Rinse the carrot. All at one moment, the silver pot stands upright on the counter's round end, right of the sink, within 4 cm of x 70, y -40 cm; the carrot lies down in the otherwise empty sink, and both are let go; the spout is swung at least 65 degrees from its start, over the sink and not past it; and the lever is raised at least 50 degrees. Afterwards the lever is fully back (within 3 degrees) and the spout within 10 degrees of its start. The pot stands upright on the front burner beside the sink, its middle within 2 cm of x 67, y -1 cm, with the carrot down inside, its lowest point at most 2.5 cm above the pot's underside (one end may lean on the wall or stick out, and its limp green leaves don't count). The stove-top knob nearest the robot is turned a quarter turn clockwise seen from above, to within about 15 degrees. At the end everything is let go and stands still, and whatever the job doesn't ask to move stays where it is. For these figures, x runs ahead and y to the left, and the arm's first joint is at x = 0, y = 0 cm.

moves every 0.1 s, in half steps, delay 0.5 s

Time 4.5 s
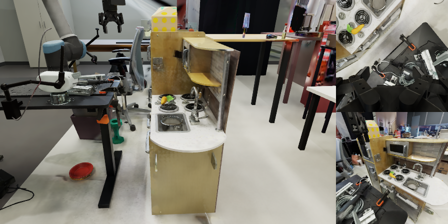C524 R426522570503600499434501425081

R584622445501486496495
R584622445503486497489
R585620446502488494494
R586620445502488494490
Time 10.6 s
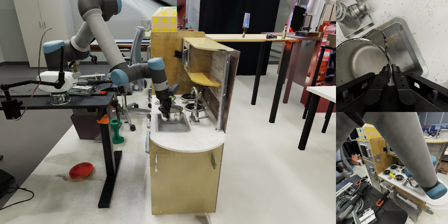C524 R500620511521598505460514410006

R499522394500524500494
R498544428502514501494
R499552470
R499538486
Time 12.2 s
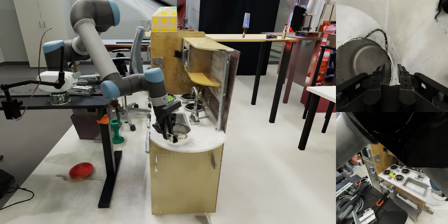C524 R500625466521598498430513430026

R495410567500512503500
R493454613502520504500
R492492651504524508505
R492496651505524507505
R491500653505526507506
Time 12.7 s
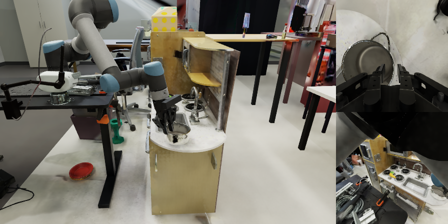C524 R500615466521598498430513430026

R491500653503526505500
R492500651502526507500
R492500651502524507500
R491500653503526505505
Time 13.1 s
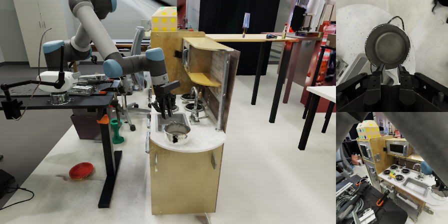C524 R499607486518598497422512438028

R491500653503526505505
R491500653503526505507
R491500650503524505500
R490500651503524505509
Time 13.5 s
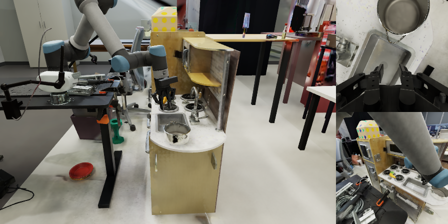C524 R497607513513599496413510452032

R490500651505526507507
R488500653504526508507
R488502653504526508500
R489502648502524507500
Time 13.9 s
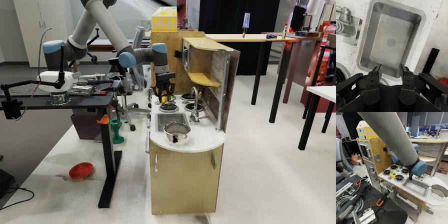C524 R496608540509600497406507467038

R490500644503524505500
R492500614502518504500
R494500587503514503500
R498500543502506501500
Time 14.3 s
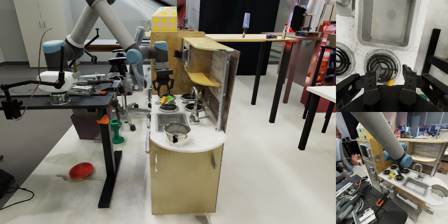C524 R494608567504600498402504483046

R499502520
hold
hold
R501520498
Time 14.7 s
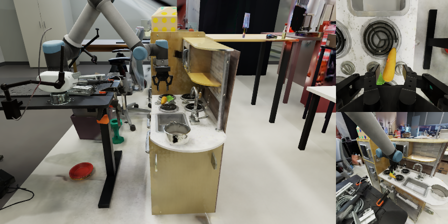C524 R492609591501600499400501496046

R502540494
R503568490
R505580488
R502582491
R501574496
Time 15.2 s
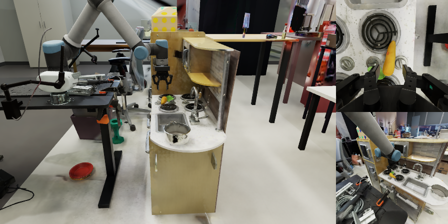C524 R492609595500600500400500498046

R501554498
R501538498
R501518498500500500460
R501510498500500500460
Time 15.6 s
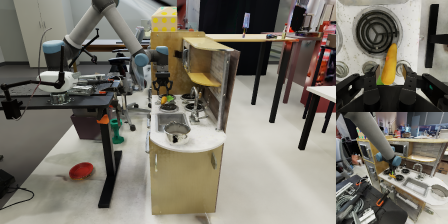C524 R493620593500600500400500498046

R501502498500500500460
R501502498500500500469
R500502500500500500479
R500502500500500500478
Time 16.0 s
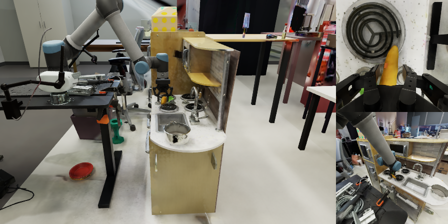C524 R493629593500600500400500498046

R500502500500500500479
hold
hold
hold
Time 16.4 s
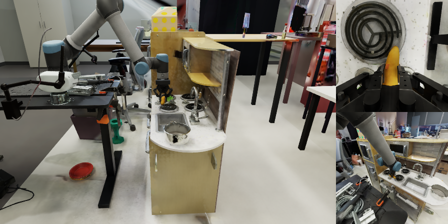C524 R493630593500600500400500498022

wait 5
R501476498
R501452498
R506420471500490500490
R511406447500482500490
R520432399500470500490
R529468373500464500490
R533496353500456500490
R535500354500456500490
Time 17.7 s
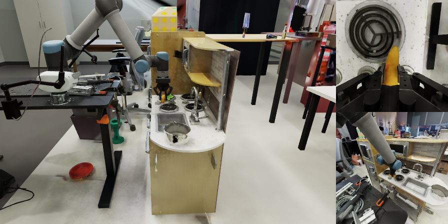C524 R493625592500600500400500497021

R532504354500456500490
R532506354500458500490
R532508357499456502490
R534510358500458503490
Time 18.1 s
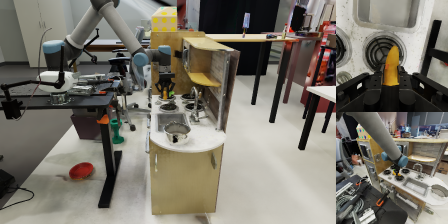C524 R497616574500600500402500479021

R528540384502466501490
R521568408502474501490
R510596451500486500490
R509602471500494500490
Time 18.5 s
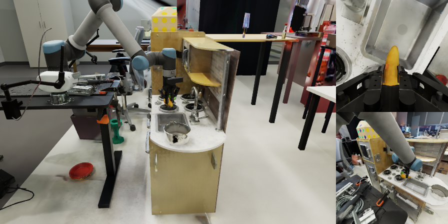C524 R503616548500600500412500453021

R503602490
R505596491
R502570494
R503548497
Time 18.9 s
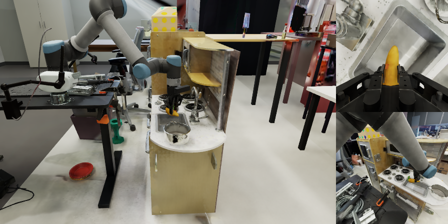C524 R508625528500600500423500436021

R500518500500500500527
R500506500500500500527
R500498500500500500527
R500498500500500500519
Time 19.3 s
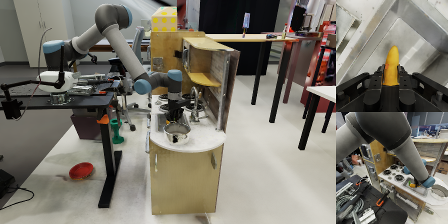C524 R509642525500600500424500435021

R500498500500500500508
hold
hold
R499476502
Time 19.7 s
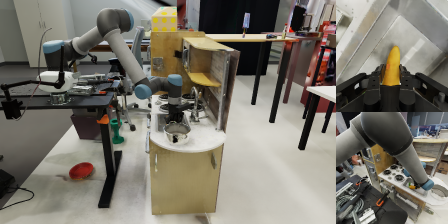C524 R509647525500600500424500435035

R496454502
R494412508498498499500
R494388510497498497500
R505374528485486477494
R519380542474476460494
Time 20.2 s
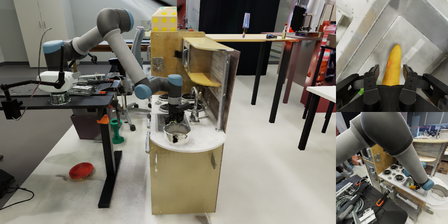C524 R509646525500600500424500435048

R533400557464466443494
R542416559461464441500
R543430563459462437500
R542428565459462437500
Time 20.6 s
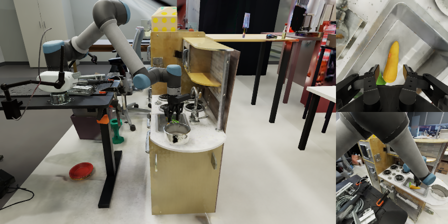C524 R509631526502600499425500434048

R541430563459462437500
R539432565460462439500
R531448556467468449500
R524458546474474460500
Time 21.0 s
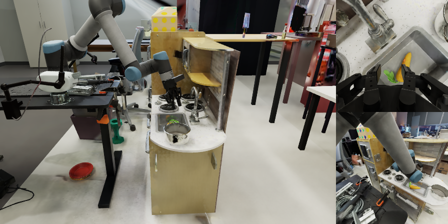C524 R515614535537591482441508420042

R512482526487486478500
R504494514494492492500
R499506504
R499506504
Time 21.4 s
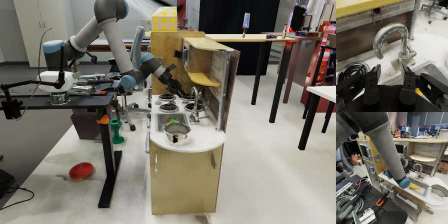C524 R523600546574563475464504407042

R499502502
hold
R518514494
R536526489
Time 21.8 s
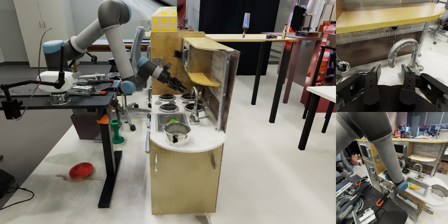C524 R525596550584550477473500404042

R551536483
R551536486
R549534486500500500492
R543530489500500500492
R525518492500500500482
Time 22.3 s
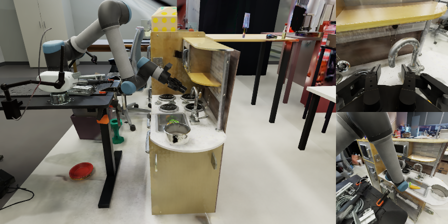C524 R526598550583550477474500404042

R510508498500500500489
R500504500500502500490
hold
hold
